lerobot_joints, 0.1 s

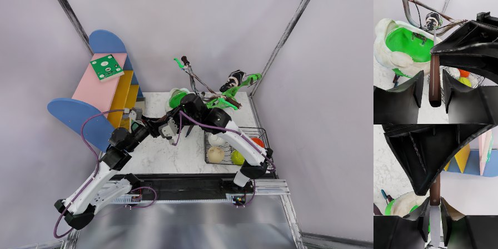R joints 55 97 122 -57 -13 -81, 248 73 408, 27 82 -50, 43 36 83, 17. L joints -37 44 53 -3 4 -22, 233 100 393, 75 -66 9, -64 -67 38, 30. Camera -137 -7 960, 52 0 -85, -1 -100 0
{"right_j1.pos": 55.5, "right_j2.pos": 96.6, "right_j3.pos": 122.0, "right_j4.pos": -57.1, "right_j5.pos": -12.7, "right_j6.pos": -80.8, "right_grip.pos": 21, "left_j1.pos": -37.0, "left_j2.pos": 44.1, "left_j3.pos": 53.5, "left_j4.pos": -3.3, "left_j5.pos": 4.3, "left_j6.pos": -22.0, "left_grip.pos": 37}

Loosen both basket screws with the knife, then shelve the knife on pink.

{"right_j1.pos": 55.5, "right_j2.pos": 96.7, "right_j3.pos": 121.8, "right_j4.pos": -57.1, "right_j5.pos": -12.4, "right_j6.pos": -80.7, "right_grip.pos": 0, "left_j1.pos": -36.7, "left_j2.pos": 44.2, "left_j3.pos": 54.1, "left_j4.pos": -2.0, "left_j5.pos": 4.6, "left_j6.pos": -21.3, "left_grip.pos": 36}
